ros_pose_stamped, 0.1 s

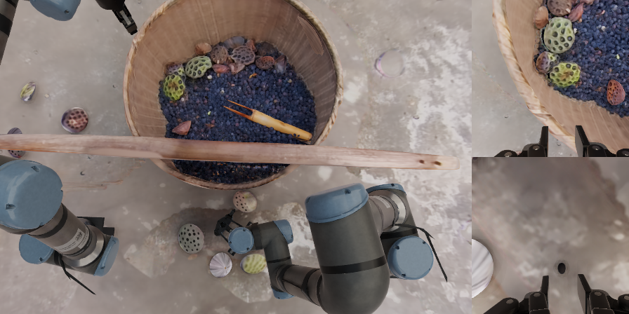R 26 -55 64, 0 0 -100, 82 -58 0, 32. L 601 273 561, 3 -1 -100, -81 -58 -2, 29. Camera 61 -68 1307, 23 4 -97, 4 -100 -3
right_pose: {position: {x: 0.0255, y: -0.0548, z: 0.0640}, orientation: {x: -0.887, y: -0.461, z: 0.002, w: 0.000}}
right_gripper: {position: 0.0316}
left_pose: {position: {x: 0.6011, y: 0.2728, z: 0.5614}, orientation: {x: -0.890, y: 0.456, z: -0.016, w: 0.002}}
left_gripper: {position: 0.0295}

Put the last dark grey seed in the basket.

right_pose: {position: {x: 0.0249, y: -0.0559, z: 0.0616}, orientation: {x: -0.887, y: -0.462, z: 0.002, w: -0.001}}
right_gripper: {position: 0.0321}
left_pose: {position: {x: 0.6011, y: 0.2728, z: 0.5611}, orientation: {x: -0.890, y: 0.456, z: -0.016, w: 0.002}}
left_gripper: {position: 0.0303}
